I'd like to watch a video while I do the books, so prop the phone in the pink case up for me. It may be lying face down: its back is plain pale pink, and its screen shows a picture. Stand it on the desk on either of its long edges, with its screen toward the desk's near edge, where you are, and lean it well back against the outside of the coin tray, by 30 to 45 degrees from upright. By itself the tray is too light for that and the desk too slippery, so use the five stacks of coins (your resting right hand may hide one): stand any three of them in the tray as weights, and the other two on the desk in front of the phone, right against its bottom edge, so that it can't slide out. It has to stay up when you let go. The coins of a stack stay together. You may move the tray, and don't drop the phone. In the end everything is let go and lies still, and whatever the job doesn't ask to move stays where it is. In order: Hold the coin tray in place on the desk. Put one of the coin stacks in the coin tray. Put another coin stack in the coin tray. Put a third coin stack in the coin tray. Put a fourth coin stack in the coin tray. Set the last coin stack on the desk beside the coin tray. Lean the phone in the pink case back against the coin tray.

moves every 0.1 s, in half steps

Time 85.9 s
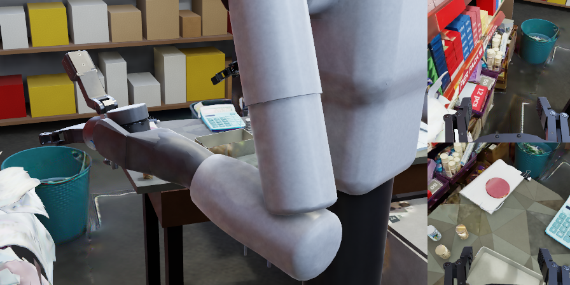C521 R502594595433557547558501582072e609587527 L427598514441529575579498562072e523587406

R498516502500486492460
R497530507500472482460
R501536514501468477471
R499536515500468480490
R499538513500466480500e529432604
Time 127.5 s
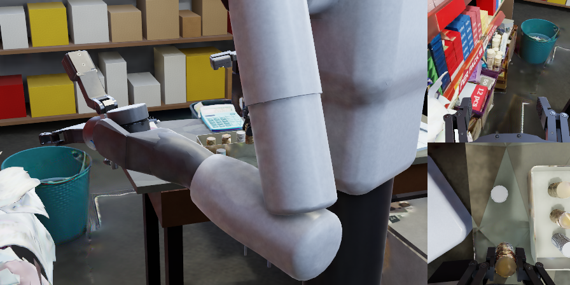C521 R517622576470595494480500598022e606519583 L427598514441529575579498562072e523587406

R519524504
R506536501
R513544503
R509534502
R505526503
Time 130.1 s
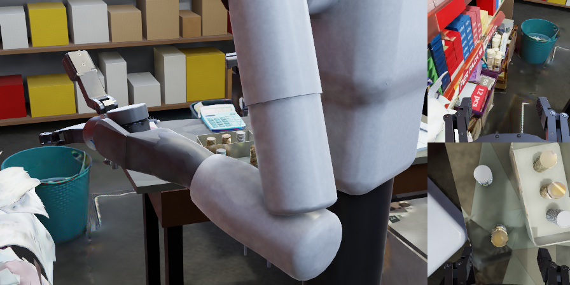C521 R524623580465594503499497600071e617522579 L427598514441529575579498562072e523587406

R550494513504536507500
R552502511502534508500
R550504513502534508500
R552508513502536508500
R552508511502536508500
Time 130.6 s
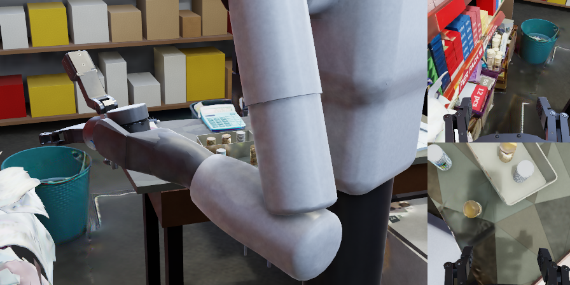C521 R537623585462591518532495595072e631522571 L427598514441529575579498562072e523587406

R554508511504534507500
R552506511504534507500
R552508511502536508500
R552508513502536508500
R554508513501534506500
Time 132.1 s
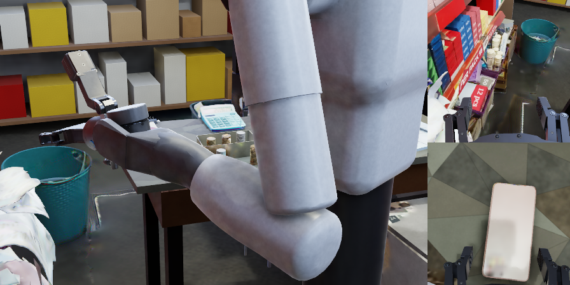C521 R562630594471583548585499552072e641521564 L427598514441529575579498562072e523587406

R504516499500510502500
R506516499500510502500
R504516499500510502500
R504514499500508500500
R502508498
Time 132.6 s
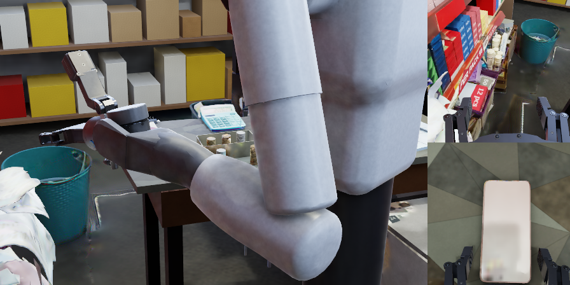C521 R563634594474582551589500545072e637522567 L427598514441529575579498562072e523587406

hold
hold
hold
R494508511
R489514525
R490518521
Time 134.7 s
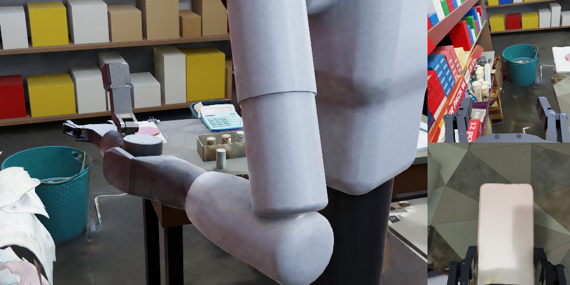C521 R561623594459585533584522550062e648518555 L439597522453507588588517545072e518584399

R469426497475490528490e524476462 L548506530507524529500
R467434489477490524490 L546504533508524529500
R457446483477490524490 L546504531508522529500
R448452479475490526490 L546502531507522529500
R443464476475490526490 L546502533507524529500
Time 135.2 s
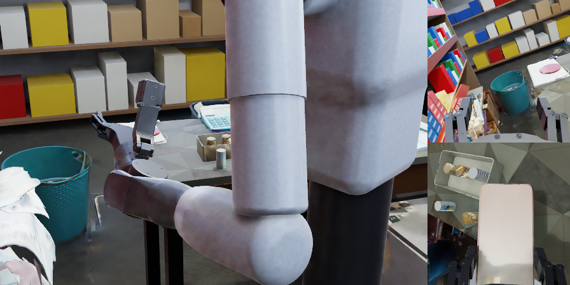C521 R550610588438578508571551548062e651516551 L451597529473490596588539529072e512585400

R441470474475490526490 L544500533509524531500
R440476468473488526490 L544502531509524531500
R442480468473488526490 L542500532508522529500
R442480468475490524490 L540500532507522529500
R442480468475490524490 L542498532509522531500
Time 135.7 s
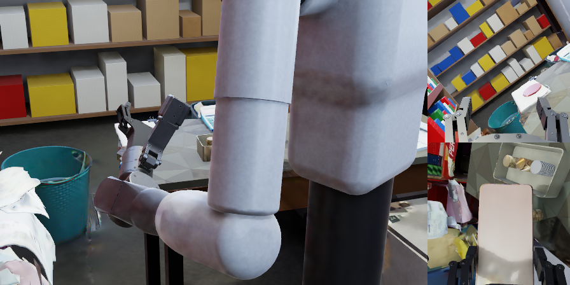C521 R537605581424563486554574540062e646518558 L463597536496480598580558515072e504587406

R439480464473488525490 L542498532509522531500
R441482466473488525490 L542498534508522529500
R443482466473488525490 L542496534508522529500
R445484465473490525490 L542496534510522528500
R443484464471490525490 L542494534511522530500
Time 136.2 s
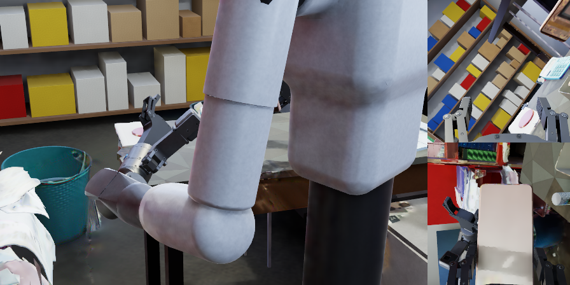C521 R520599570414535463529593521062e633524570 L476597544526475593560580505072e497589418

R443484464473488525490 L540494534509522531500e450494544
R443484466473488525490 L540494534508522529500e444490541
R445482465472488523490e444552523 L544498531509524531500
R469492480484494512490e471538508 L544496531509524531500
R489496496495500505490 L542492534510524528500e450482550
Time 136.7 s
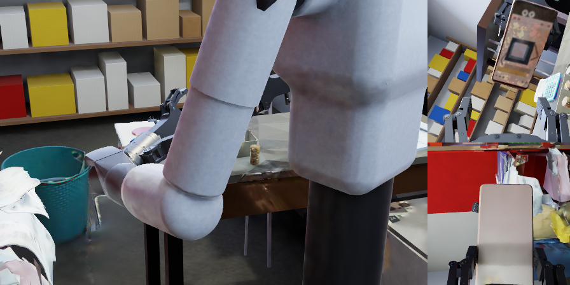C521 R509596563414513451513599504062e620532577 L488597552551478583537593502072e487588429

R499496504 L523492521508514517500e450480525
R497494503 L520500518504512518500
R496494501 L527504519502514520500
R496494501 L527494521506514517500
R498494500 L515494513504508509500e460478515
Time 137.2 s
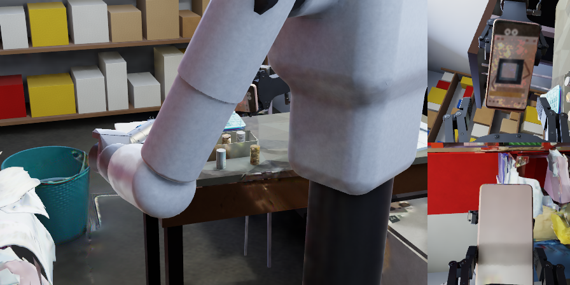C521 R509596563413512452512599504062e620532577 L494596556563482576524597503072e479584437

L513498511504506507500e455474510
L514506507501508514500
L516502509501508512500
L510498510502506510500
L512498510504506507500e471478519
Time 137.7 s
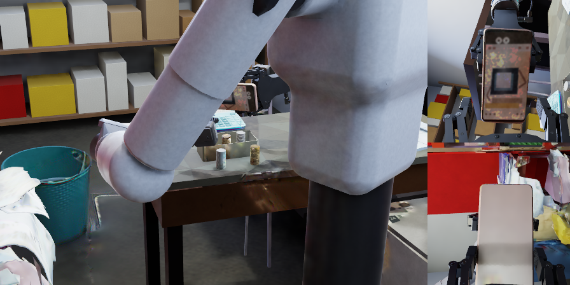C521 R509596563413512452512599504062e620532577 L498597558568486572516599504072e473580439

L513496511504508507500e466474520
L510502506500508510500
L503500505501504506500
hold
hold
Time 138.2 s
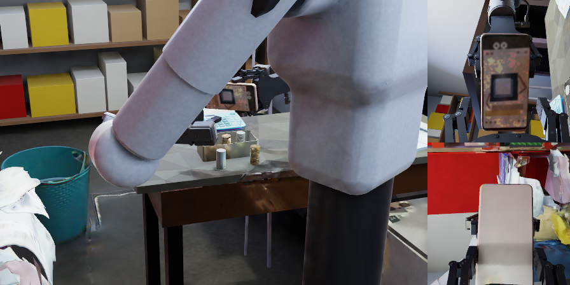C521 R509596563413512452512599504062e620532577 L499597559572489569512599504072e469577442

hold
hold
L512500510
L521502514
L521502514
L517502511500500502500e491492506
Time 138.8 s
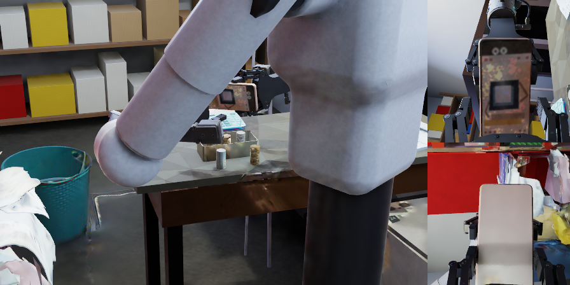C521 R509596563413512452512599504062e620532577 L503597562572488569512599505072e470577444

L515500511e487488505
L512502508
L508500507
L508498508
L510500510
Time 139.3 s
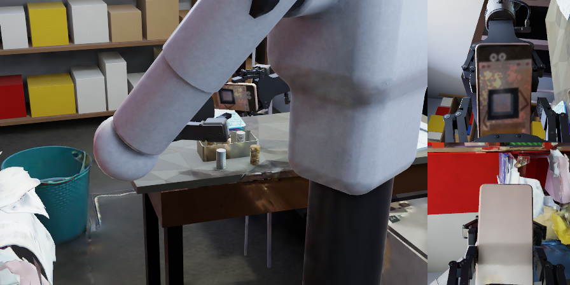C521 R509596563413512452512599504062e620532577 L505596564572489569511599505072e469576446

L510500510e491490506
L505500505500500500475e489490505
L500502500498500500475
L496502499498500500484
L498500498500500500486
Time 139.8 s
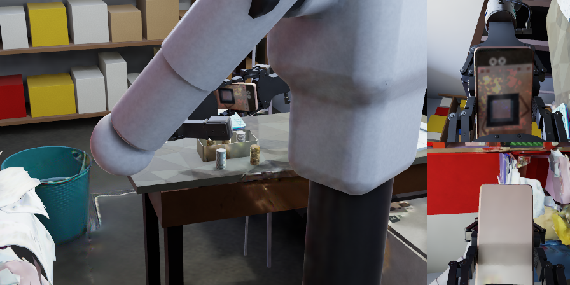C521 R508595563413512452512599503062e620532577 L507596565572489569511599504062e468575447

L498502498500500500486
L498502498500500500486
hold
hold
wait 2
R500502502500500500514
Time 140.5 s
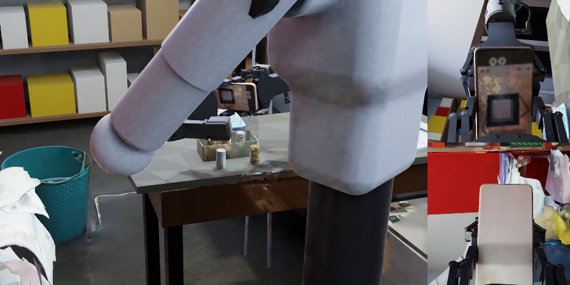C521 R508595563413512452512599504063e620532577 L507596565572489569511599505062e468575447

R502502502500500500511
R502500502500500500509
L502496502
R525498513 L504496501
R546494525 L502496502e488490501
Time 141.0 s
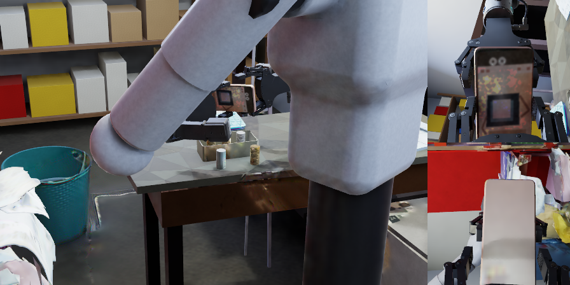C521 R512595564413512451511599504072e622531576 L506597565572489569511599504062e468575446

R560496538500508500500 L505502511494492501490e492496490
R562496538500514500500 L503510522486484503490
R563500533500514498500 L505510521484482502490
R560506532500516498500 L505510523486482501490
R563512535500520498500 L504510526486480501490
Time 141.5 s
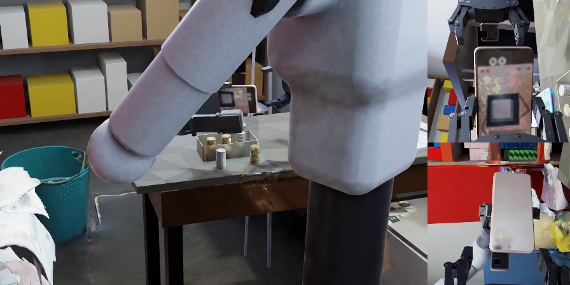C521 R527594574408512462512599503072e631527571 L507600571561500579508599493062e468576443

R563514533500520498500 L506510525484480502490
R561518534500520500500 L507510523484480502490
R559522536500522500500 L506512525484480502490
R561528536498522498500 L507512523484482502490
R561526534498520498500 L510514526482480502490
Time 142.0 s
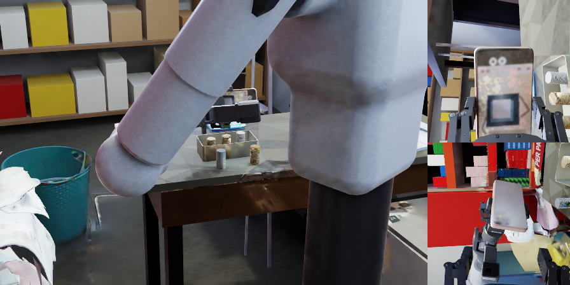C521 R541598584403511480511599500072e636524567 L507605578545516588507597479062e472579441

R561528534500520498500 L509516531482476502490
R544520525500514498500 L511510520488484501490
R520512508500506498500 L512516518486482501490
R504502501 L505530523478474503490
L514516515485486499490
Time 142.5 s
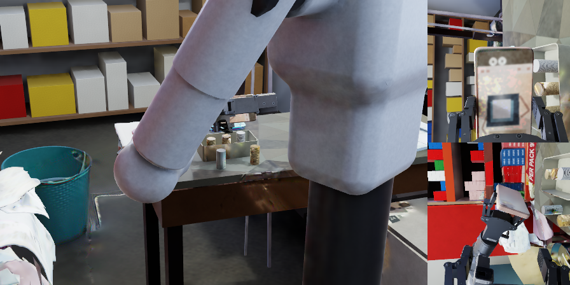C521 R548601588401512488512599500072e637523567 L507610583527530591509594466062e477582443

L514516509490488500490
L506526509486482501490
L514526507484484502490
L513514505492492500490
L509510502494494499490
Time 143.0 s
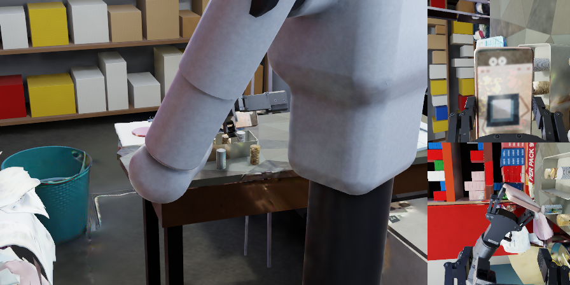C521 R548601587401512488512599499072e637523567 L508615585516540590513590458062e482583447

L504516501492492502490
L506518501490492502490
L508516500492492500490
L506516501492490500490
L506518501492492502490
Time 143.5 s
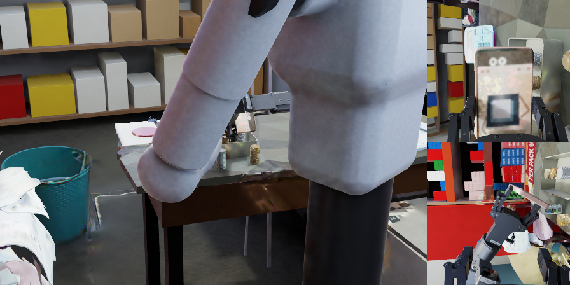C521 R548601587401512488512599499072e637523567 L507618586507547588516587452062e484584448

L508512500e496496511
L506506499e491494506
hold
hold
hold
hold
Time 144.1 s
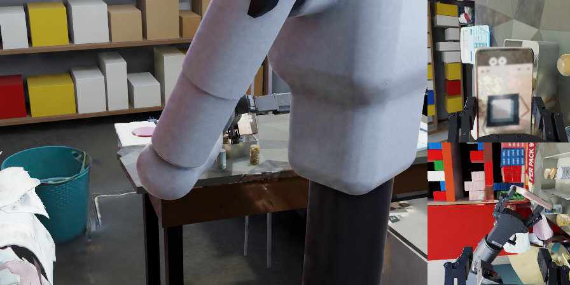C521 R548601587401512488512599499072e637523567 L508620586507548587516586451062e484584450

hold
hold
L505514503
L509530504
L512540499
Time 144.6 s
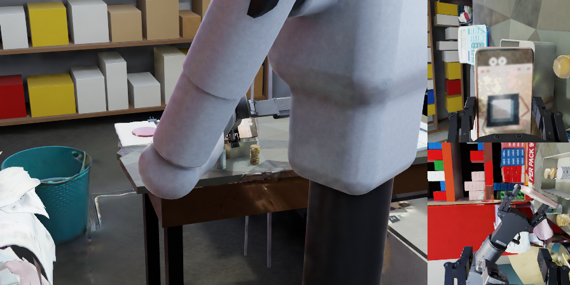C521 R548601587401512488512599499072e637523567 L509623586506548588516586452062e485584450

L511536493502500500490
L507532492
L507528492
L505520495
L505514497e493496504
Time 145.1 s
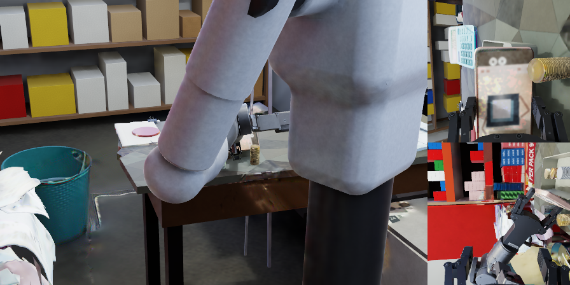C521 R548601587401512488512599499072e637523567 L510629585506547588516587453062e486585449

L505514497e493496504
L502516498
L499516496
L503514495
L503508497
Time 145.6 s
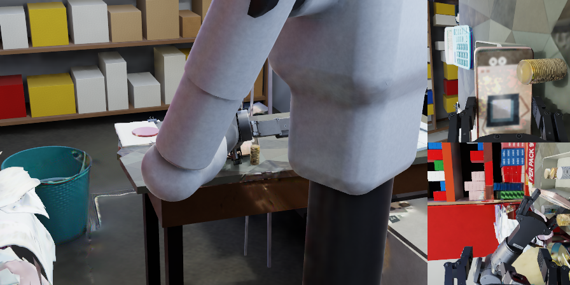C521 R548601587401512488512599499072e637523567 L510632584506547588516587453062e486585449

L504506499
L504502499
hold
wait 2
L502500500500500500514
L502500502500500500511
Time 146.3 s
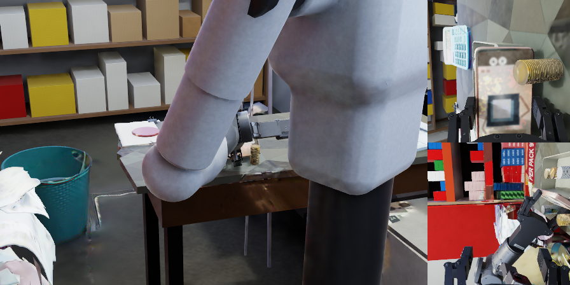C521 R548601587401512488512599499072e637523567 L510632584506547588516587453066e486585449

L502500502500500500509
hold
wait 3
L501502496
L502502491
L504502489
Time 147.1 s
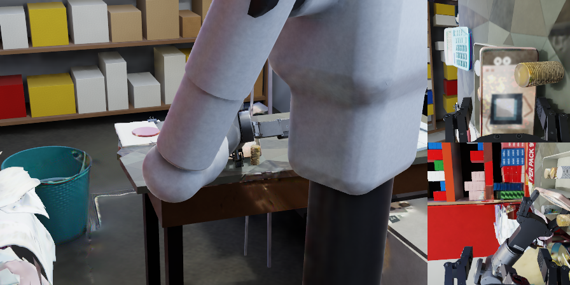C521 R548601587401512488512599499072e637523567 L511632584506547588516587453072e486585449

L501502487
L501502487
L503502487
L503502487
L503502487
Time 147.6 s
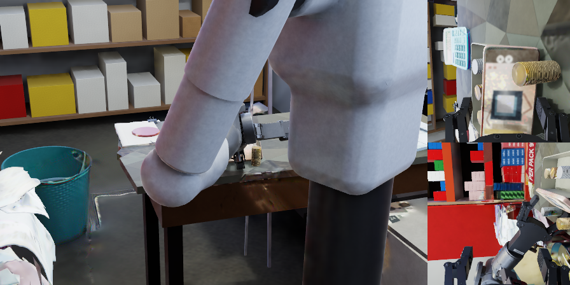C521 R548601587401512488512599499072e637523567 L511632581506547588516587453072e486585446

L505502485
L505502485e488498490
L505484485496500499500e480494492
L503466485491502498500
L501452494482502492500
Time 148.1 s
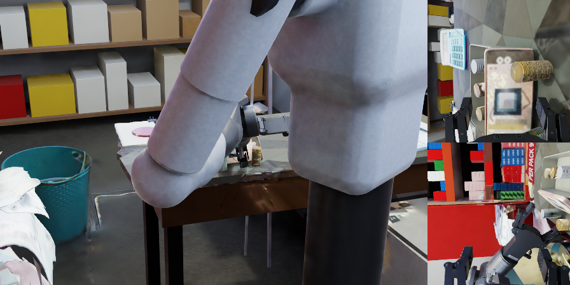C521 R548601587401512488512599499072e637523567 L513630577507550586517585450072e483585444

L496448501471500488500
L477444509467500489500
L470446511467502489500
L459458509471500490500
L461470509475498491500
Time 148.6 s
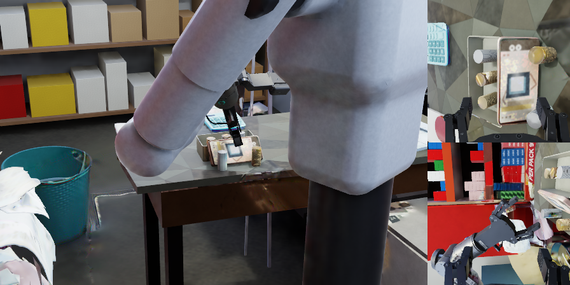C521 R548601587401512488512599499072e637523567 L508620577516574565525561425072e476577456

L466480505480498492500
L479486507489500496500
L482490504491500498500
L484492502489500496500
L480488504489500496500e478470521
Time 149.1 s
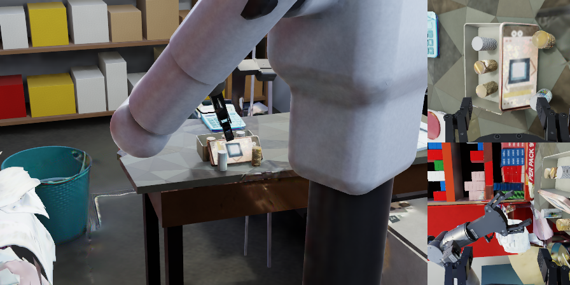C521 R548601587401512488512599499072e637523567 L504618577519581556527550418072e473572462

L482490502489500496500e476468522
L480494500489500498500
L480496500489500496500
L488494501493500497500
L493494504e487482507
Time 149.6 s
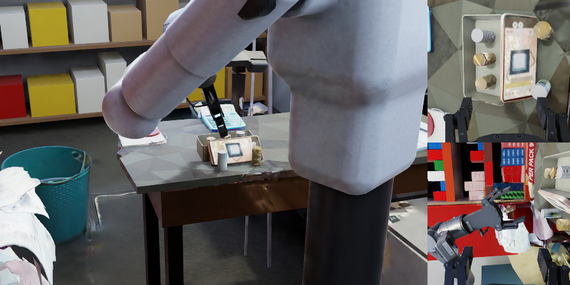C521 R548601587401512488512599499072e637523567 L501616577522584549529543414072e470567466

Le488486503
L492500500
L494500499
L496500499
hold
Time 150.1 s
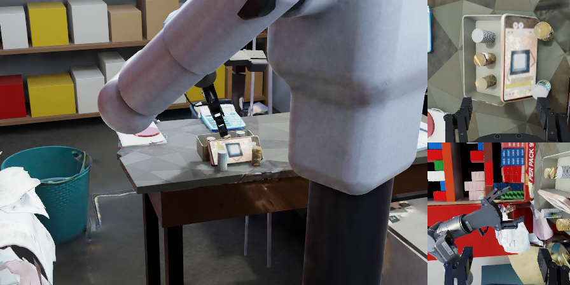C521 R548601587401512488512599499072e637523567 L500616577521584549528543414072e469566466

hold
hold
hold
hold
hold
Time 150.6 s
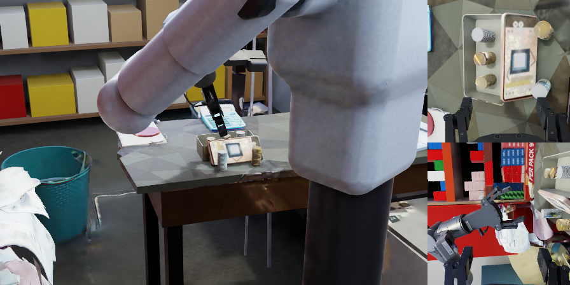C521 R548601587401512488512599499072e637523567 L500616577521584549529543414072e469566466

hold
hold
hold
hold
hold
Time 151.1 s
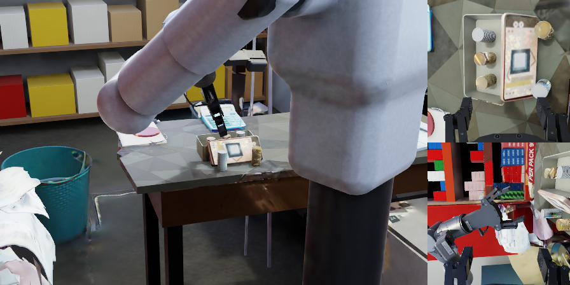C521 R548601587401512488512599499072e637523567 L500616577521584549529543414072e469566466

hold
hold
hold
hold
hold
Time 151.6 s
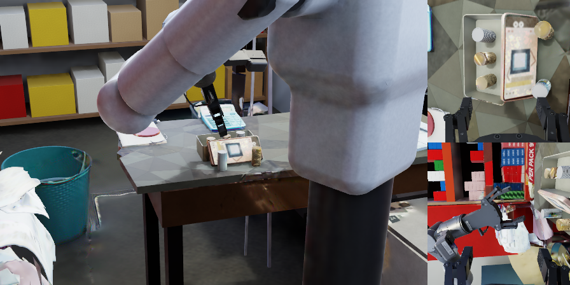C521 R548601587401512488512599499072e637523567 L500616577521584549529543414072e469566466

done
